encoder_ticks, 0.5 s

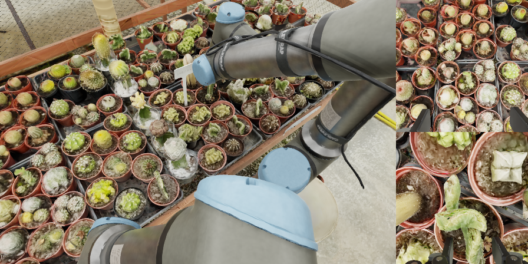R joints -89 -88 -131 -44 95 62, 425 -373 121, 12 7 -99, -87 -48 -14, 47. L joints -45 -54 -110 -85 72 41, 375 336 449, 48 1 -88, 0 -100 -1, 88. Camera -74 52 789, 45 -33 -83, -59 -81 0
1039,1046,560,1547,3132,2757,47,1531,1431,800,1080,2871,2512,88

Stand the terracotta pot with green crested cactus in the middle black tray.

1030,1143,636,1374,3133,2748,48,1531,1431,800,1080,2871,2512,88
